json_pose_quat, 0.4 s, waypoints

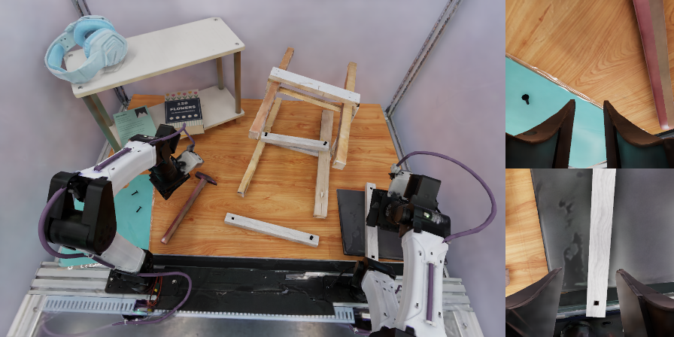R 163 -354 127, 56 -10 -82, -17 -99 0, 55. L 255 284 67, 15 -1 -99, -71 -70 -10, 23. Camera -173 15 846, 57 -1 -82, 3 -100 3
{"right": {"position": [0.163, -0.354, 0.127], "rotation": [0.027, 0.952, -0.079, 0.295], "gripper": 0.055}, "left": {"position": [0.255, 0.284, 0.067], "rotation": [0.025, -0.919, 0.387, -0.073], "gripper": 0.023}}

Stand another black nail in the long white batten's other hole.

{"right": {"gripper": 0.054}, "left": {"position": [0.233, 0.370, 0.043], "rotation": [0.032, -0.948, 0.298, 0.108], "gripper": 0.024}}
